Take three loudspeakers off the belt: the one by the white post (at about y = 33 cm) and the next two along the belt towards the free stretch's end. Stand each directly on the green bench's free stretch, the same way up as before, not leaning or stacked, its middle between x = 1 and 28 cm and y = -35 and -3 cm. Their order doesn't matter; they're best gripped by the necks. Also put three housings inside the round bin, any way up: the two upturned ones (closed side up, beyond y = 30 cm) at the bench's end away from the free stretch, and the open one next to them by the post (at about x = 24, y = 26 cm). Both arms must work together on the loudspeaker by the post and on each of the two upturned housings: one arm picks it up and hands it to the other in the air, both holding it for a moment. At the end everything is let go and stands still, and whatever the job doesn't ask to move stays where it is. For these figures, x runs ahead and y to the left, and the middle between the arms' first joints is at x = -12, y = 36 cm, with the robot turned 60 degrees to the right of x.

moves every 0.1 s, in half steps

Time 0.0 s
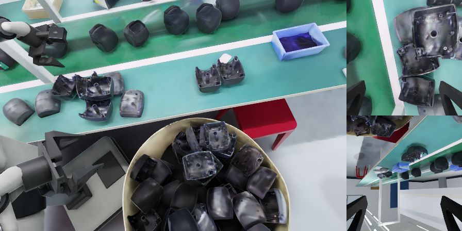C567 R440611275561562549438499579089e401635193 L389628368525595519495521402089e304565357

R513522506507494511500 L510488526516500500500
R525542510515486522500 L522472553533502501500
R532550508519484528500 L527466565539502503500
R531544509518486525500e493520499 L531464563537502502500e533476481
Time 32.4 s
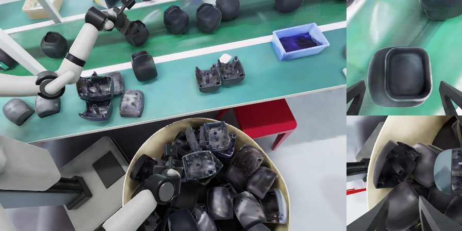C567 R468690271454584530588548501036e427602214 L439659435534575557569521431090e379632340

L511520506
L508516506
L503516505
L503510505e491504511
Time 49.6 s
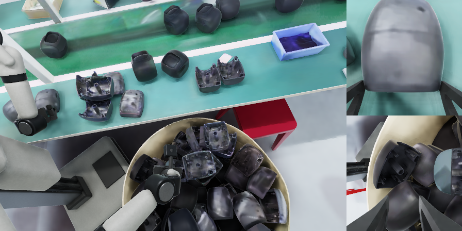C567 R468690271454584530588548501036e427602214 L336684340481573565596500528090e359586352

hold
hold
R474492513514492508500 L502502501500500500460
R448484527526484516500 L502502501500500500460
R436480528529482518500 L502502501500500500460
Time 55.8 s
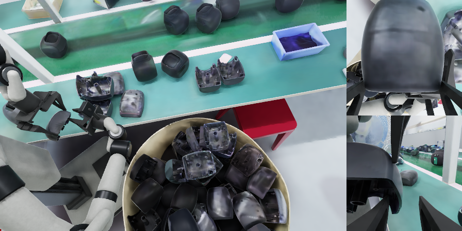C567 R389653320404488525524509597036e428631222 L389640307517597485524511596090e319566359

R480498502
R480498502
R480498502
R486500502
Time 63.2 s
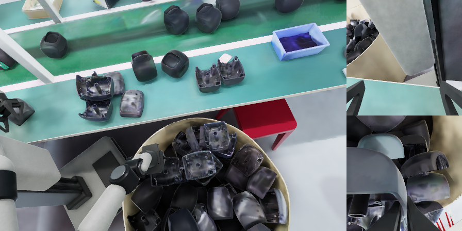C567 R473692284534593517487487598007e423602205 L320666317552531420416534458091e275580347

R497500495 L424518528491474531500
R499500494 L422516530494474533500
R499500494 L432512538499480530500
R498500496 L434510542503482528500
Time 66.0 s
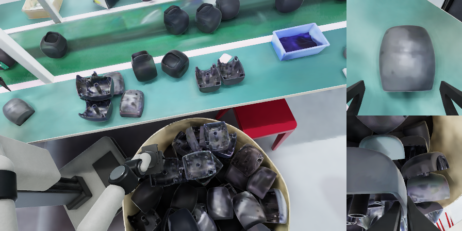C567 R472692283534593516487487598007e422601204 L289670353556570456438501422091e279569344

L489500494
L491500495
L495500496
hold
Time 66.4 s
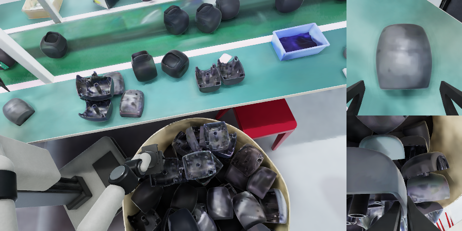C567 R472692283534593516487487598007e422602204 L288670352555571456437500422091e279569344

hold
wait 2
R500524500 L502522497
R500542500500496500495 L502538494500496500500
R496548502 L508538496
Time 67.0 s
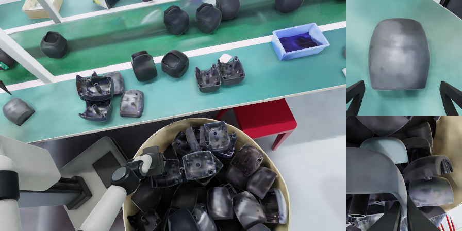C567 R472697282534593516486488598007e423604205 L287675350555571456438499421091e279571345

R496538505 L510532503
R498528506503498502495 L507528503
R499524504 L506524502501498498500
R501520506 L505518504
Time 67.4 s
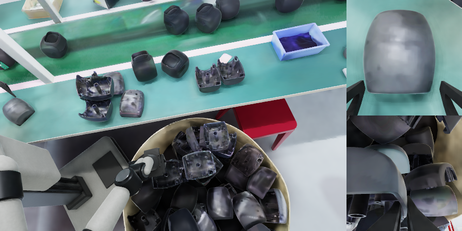C567 R472702282533593517485488598007e423609205 L288680350555571457439499421091e278575348

R499514507 L505512504
R499512507 L505512504
R501512506 L502512504
R501512506 L503512502
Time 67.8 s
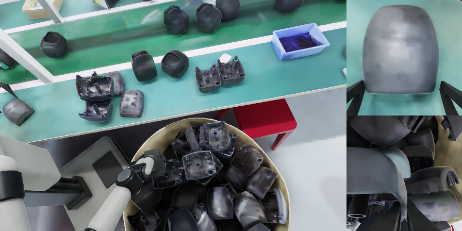C567 R472705282532593517485488598007e424611205 L288682350556571457439499420091e278576349

R501512506 L503514502
R501510506 L503512502
R501506506 L503508502
R502502507 L503502502
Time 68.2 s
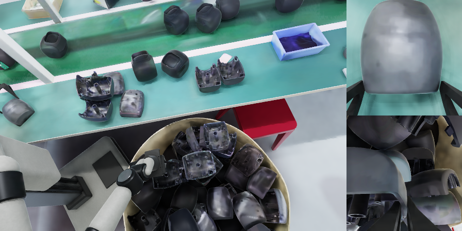C567 R472707282532593517485488598007e424612205 L288684350555571457439499421091e278578350

R502500507 L502500504
R501500506 L502500504
L502500504
L503500502
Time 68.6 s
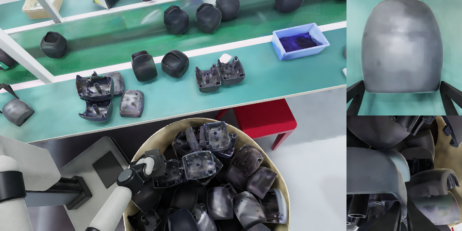C567 R472707283532593517485487598007e424613205 L288684350556571457439500421091e278578350

hold
hold
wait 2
R500500500500498500531 L502500501500500500460
R500500500500498500531 L501500498500500500460
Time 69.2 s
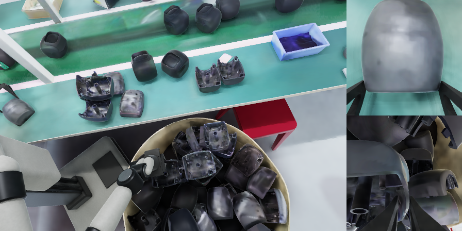C567 R471707283532593518484487598023e424613205 L288684351556571457439500420088e278578350

R501500498500500500523 L501500498500500500460
R501500498500500500505 L501500498498500499460
L500500500498500499460
hold
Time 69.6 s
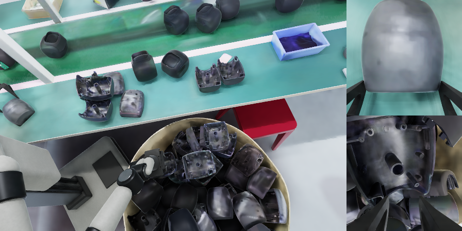C567 R471707283532593518484487598036e424613205 L288684351556571457439500421088e278578350

hold
hold
hold
R495472496 L500474500
R491444495 L500446500
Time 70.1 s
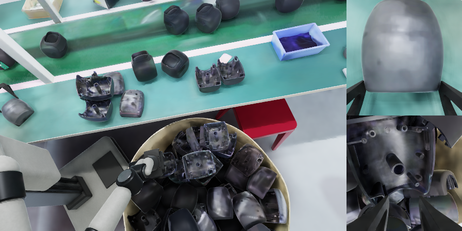C567 R470704282531593518484487598036e423610205 L288681350556571456439499421088e278576349

R478418498502504507500 L515428497498498499490
R468408498503508515500 L529426490495496496490
R458424502504510524500 L546446481491496493490
R457442506505510529500 L552468477489496494490
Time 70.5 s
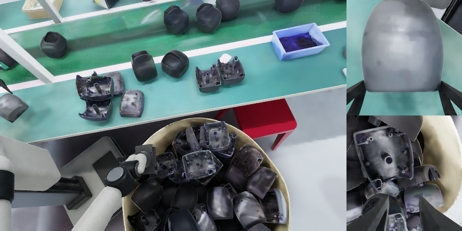C567 R463689284519596521492480598036e421597204 L295669348560567455441498419088e280567343

R448458510507510533500 L560480476487496494490
R449460513507512533500 L562486477486496492490
R449462513507512533500 L556488478486496492490e502496497
R450464514507512533500 L560488476484498488490e498500499
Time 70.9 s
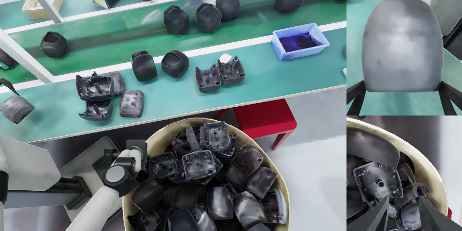C567 R451681288496596527505473596036e420593204 L308667343565558450443493418088e283566344

R450468514507514533500 L564486477484498485490
R449468516507512533500 L564488477482500483490
R448470517507512533500 L565490473481500482490
R448472520509512533500 L566490476481500479490
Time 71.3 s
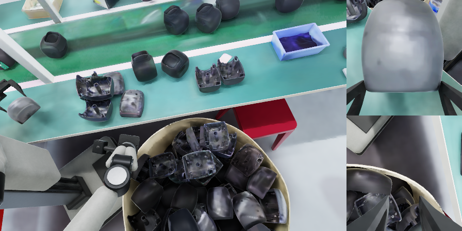C567 R440675293475590535521470593036e419591204 L320665339572544446444490418088e283568347

R447474522509512533500 L567488474479502478490
R446472523508512535500 L568486475480502477490
R446472523508512535500 L567482474480502477490
R443474526509510533500 L564478474479504478490
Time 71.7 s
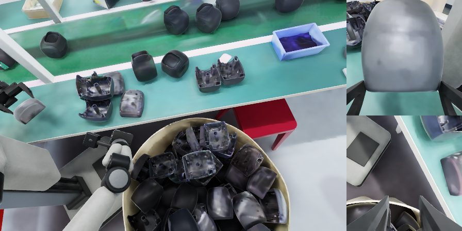C567 R430669298457579544537471588036e419591203 L333662334577525441442486419088e283575352

R442474528509510533500 L566476476479502478490e492532517
R441474529510510536500 L564474474479502478490e490536515
R441472529511510537500 L562472473478502480490
R441472529511510537500 L563470476477502477490
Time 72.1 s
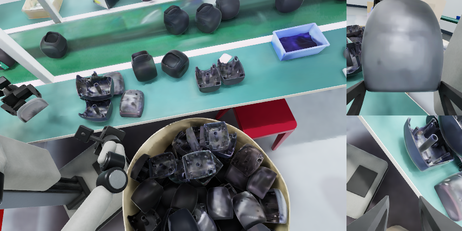C567 R419664303444563553550475583036e419592203 L345657330579504439440483422088e282581356

R441472529508510537500 L560470476478502480490
R438472530508508537500 L561470475478504480490
R441472529510508539500 L538480484487504487490
R440472527510506539500 L513492493494502495490
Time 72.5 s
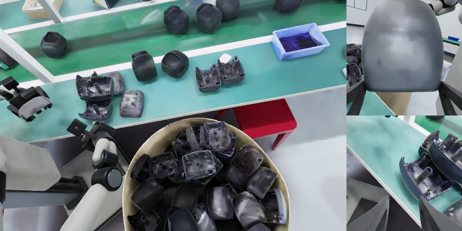C567 R408658309433543561561484578036e419595204 L355653326578488439438480424088e282588360

R440472527510506539500
R439468528510506539500
R440468527510506539500
R443468526508504537500
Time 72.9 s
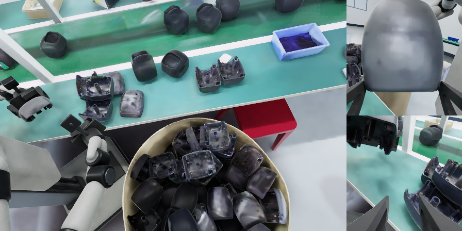C567 R397652315428521566567496574036e421601204 L354653326578488439437480425088e282588360

R463480517506502525500
R469482513507502521500e504508514
R469480513505502522500e503506515
R475474518508500516500
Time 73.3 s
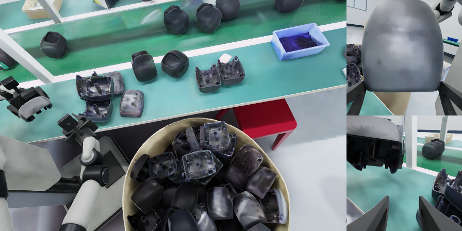C567 R389650317427506568568506573036e421604206 L355653326578488438437480425088e282588360

R483472518508502512500
R480482509504500514500
R479486507503500512500
R481490505501500511500
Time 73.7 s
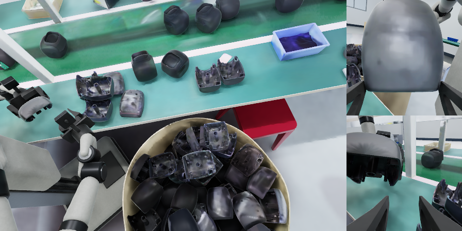C567 R387646319427499569569507572036e422606207 L355653326578488438437480425088e282588360

R485490506503500510500e504498511
R485490506503500510500e504496514
R493488509503500505500
R493484509503502505500
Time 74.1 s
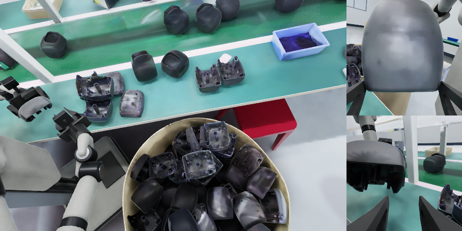C567 R384645320428494569569511572036e423607209 L355653326578488438437480425088e282588360

R493492505
R494494501
R494496501
R494496501
R497496500
R497496500
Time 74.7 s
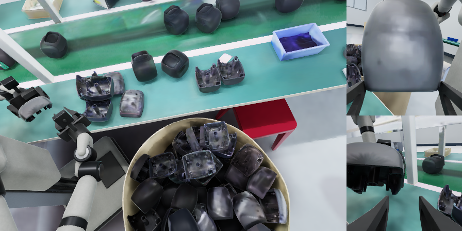C567 R384645320429494570569511571036e423607209 L355653326578488438437480425088e282588360

R497498500
R496498499
hold
hold
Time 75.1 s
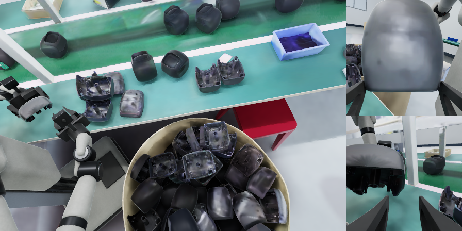C567 R384644320429493570569511572036e423608209 L355653326578488438437480425088e282588360

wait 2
R483496518503498500500
R471492530
R469490532506498499500
R474494523
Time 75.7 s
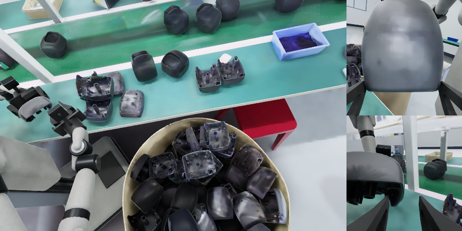C567 R379643325428491569568510572036e425611212 L355653326578488438437480425088e282588360

R479498519e511506524
R482498516e510498523
R489496517
R494496513
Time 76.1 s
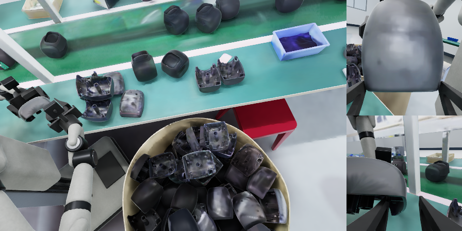C567 R375642328428490569568511573036e426613216 L355653326578488438437480425088e282588360

R495500509
R495500509
R493500509e508492516
R493500509e508490519
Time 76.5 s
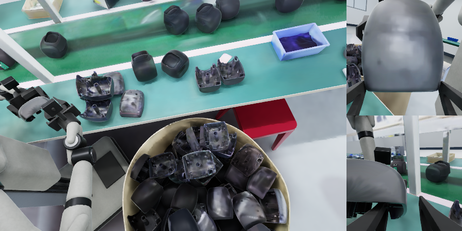C567 R373642330428491569568511573036e427613218 L355653326578488438437480425088e282588360

R495498509
R499496507
R502500504
R503500502
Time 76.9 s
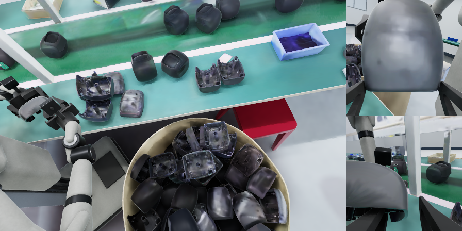C567 R372642331428490568568510573036e428613219 L355653326578488438437480425088e282588360

R503500502
R505500504
R503500502
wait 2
R503502500501498498464
R502500501500498500464
R500500500500498500480
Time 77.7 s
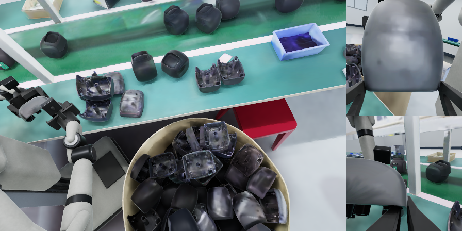C567 R373643331428491568568510573007e428613219 L355653326578488439438480425088e282588360

R500496500500500500494
R500496500500500500494
R500498500500500500494
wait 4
L498500499500500500514
hold
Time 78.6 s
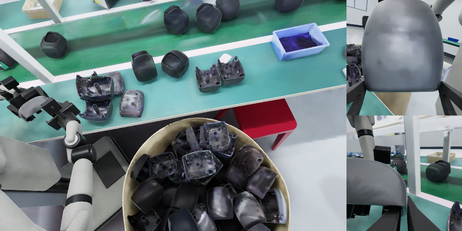C567 R373642331428491568568510573007e428613219 L355653326578488439438480425088e282588360

hold
hold
hold
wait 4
L486486517
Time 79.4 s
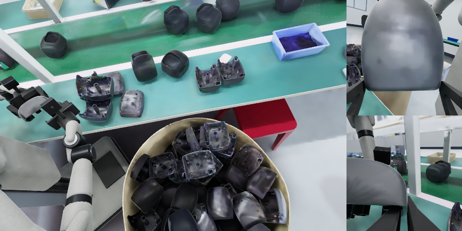C567 R373642331427491568568510573007e428613219 L354652326577488438437480425090e282587359

L470472535
L458468543503496502500
L453472542505496507500
R521508486496498492495 L446486536508494516500
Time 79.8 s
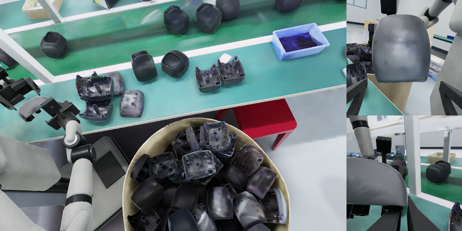C567 R373642330427492568567510574007e427611219 L345647334578492438438479424090e283577354

R541512474490498484495e488442480 L438498527510490526500
R562516467486498479495e481428472 L433508520512490530500e495444445
R563518463486498479495 L432514525513488531500e494452444
R563520463485498480495 L435512530515490530500
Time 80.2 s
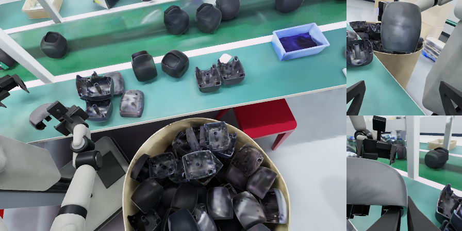C567 R383645324425507566566507575007e424600214 L332649338582513445449473418090e283567345

R563518463483498479495 L437510534513490528500
R564516464485498478495 L441508542514488524500
R564516464486498479495 L446506549514486521500
R564516464488498480495 L452502557513484518500
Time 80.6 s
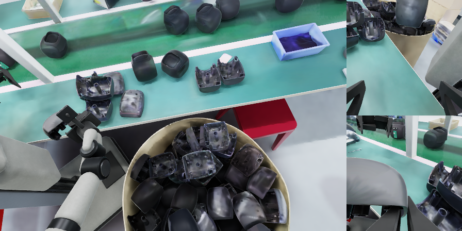C567 R396648316426524562565505576007e420592210 L320651346583531453461473412090e285561340

R563514463488498480495 L453500562515484517500e494488475
R564514462487498477495 L459498564516486512500e491492480
R564514462487498477495 L462496567515484510500
R564514462488498480495 L465496567514484508500
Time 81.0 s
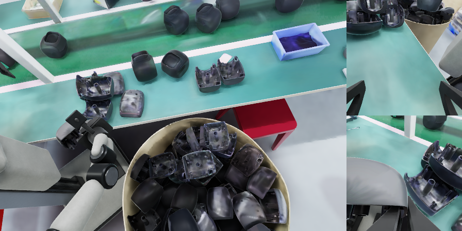C567 R408651309429539558564501577007e417587207 L312651358583543465472479406090e284560337

R563514463488498480495 L465494569514486508500
R564512462489498478495 L471494572514486508500
R564510462489498478495 L477496574513486506500
R564510462489498478495 L484496574513488503500
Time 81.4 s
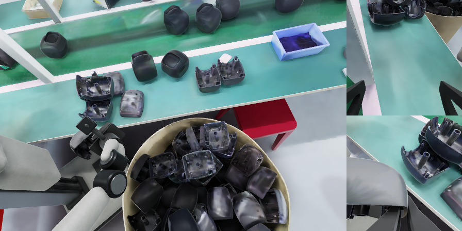C567 R420654302435554553562498578007e415585206 L305650372583551477482486403090e283560337

R563510463491498480495 L490498577510488503500e485514506
R563508463491496480495 L500500577510490500500e485516509
R562508460491496480495 L504498578508492499500
R563506463491498480495 L512500578507492498500
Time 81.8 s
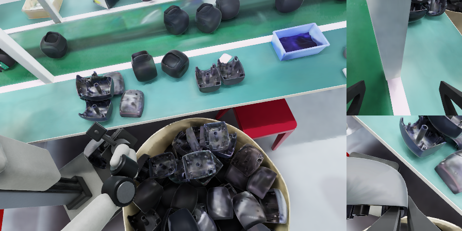C567 R433656295442566548560495580007e415584206 L305650387583553485488492401090e281563340

R563508463491498480495 L514502575507492498500
R563508463491498480495 L518506573505494497500
R561508462492498481495 L521506573505494497500
R560506463492496481495 L522508572504496495500
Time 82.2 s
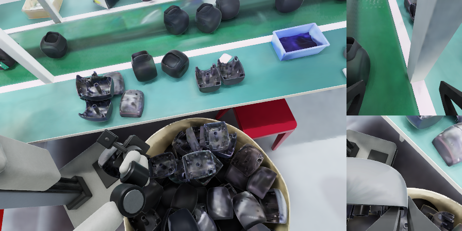C567 R446657287452576543557491581007e415583206 L308650401585553490491496400090e281567346

R561508462491496480495 L525506571504496495500
R560510463492498481495e508510496 L529508569501496496500
R557512467492496481495e511512496 L532508566499498494500
R552524457490498484495 L533510565501498493500
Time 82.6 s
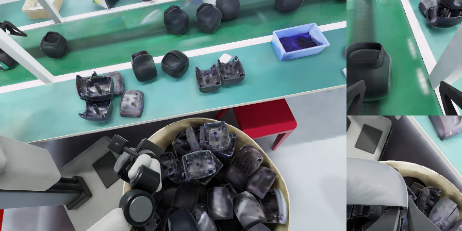C567 R459657281464585538553485584007e416584206 L313651416586550493493498400090e282574352

R551530452488500486495 L534510563501498493500
R558522457491500483495 L537510563499500494500
R560516466492498481495 L537508563501500493500
R559518471493498479495 L538510561499500492500
